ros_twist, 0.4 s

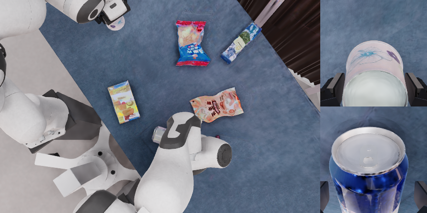R 328 -100 40, -30 40 -87, -81 -59 1, 85. L 421 391 135, 0 0 -100, -100 0 0, 60. Camera 307 -93 1214, 5 10 -99, 81 -58 -1

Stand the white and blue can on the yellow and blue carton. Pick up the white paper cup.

right_twist: {linear: {x: -0.004, y: 0.006, z: -0.009}, angular: {x: 0.00, y: 0.00, z: 0.00}}
right_gripper: {position: 0.085}
left_twist: {linear: {x: -0.001, y: 0.026, z: 0.006}, angular: {x: 0.00, y: 0.00, z: 0.00}}
left_gripper: {position: 0.060}
